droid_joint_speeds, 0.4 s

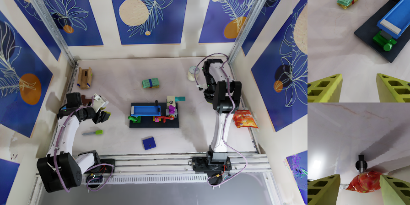R joints -2 129 108 -89 21 -39, 357 -383 69, -33 -35 -88, 67 -74 4, 51. L joints 11 62 43 -43 39 51, 259 248 143, 47 -55 -69, -76 -66 1, 44. Camera -169 -15 949, 51 1 -86, -2 -100 -2

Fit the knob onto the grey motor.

[-0.01, 0.04, -0.04, 0.01, -0.01, -0.03, 0.45, 0.00, 0.00, 0.00, 0.00, 0.00, 0.00, 0.52]
